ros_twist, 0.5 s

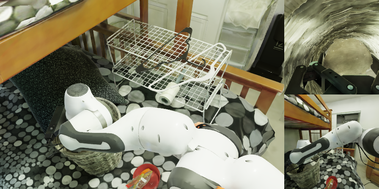R 625 535 138, 9 15 -98, 96 -29 5, 89. Camera 3 396 1000, 70 -15 -70, -21 -98 0

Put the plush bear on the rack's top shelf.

twist: {linear: {x: 0.001, y: 0.002, z: -0.001}, angular: {x: 0.00, y: 0.00, z: 0.00}}
gripper: {position: 0.040}
